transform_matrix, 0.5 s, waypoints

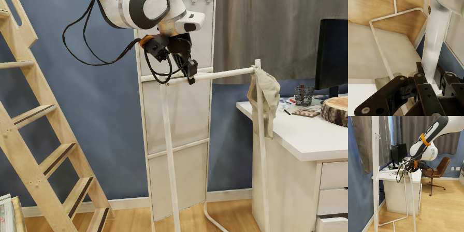R 623 158 255, 43 19 -88, 21 93 30, 20. Camera 130 -415 349, 56 78 -28, 79 -60 -8
matrix: -0.879 0.207 0.430 0.623 0.311 0.931 0.189 0.158 -0.361 0.300 -0.883 0.255; gripper: 0.020

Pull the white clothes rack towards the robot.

matrix: -0.881 0.206 0.425 0.576 0.310 0.932 0.190 0.152 -0.357 0.300 -0.885 0.268; gripper: 0.000
